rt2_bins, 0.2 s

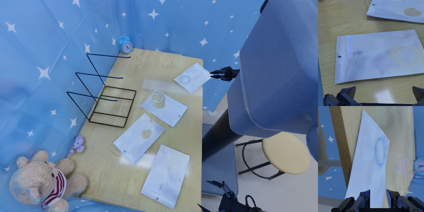R 60 -362 65, 87 -21 -44, 42 -13 90, 27. L 117 300 103, 65 -26 -71, -37 -93 0, 89. Camera 289 319 764, 8 -49 -87, -99 -16 0

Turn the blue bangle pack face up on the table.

0 116 126 123 120 111 129 175 128 128 128 128 128 128 0
